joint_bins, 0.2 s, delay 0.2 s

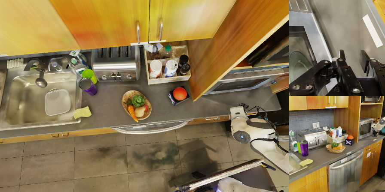R joints -16 -6 -7 -151 -105 154 35, 452 -222 86, 41 -61 -68, -46 51 -73, 30. Camera 435 425 1095, 28 -9 -96, -33 -95 -1

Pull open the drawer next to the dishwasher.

136 130 136 119 119 116 142 88
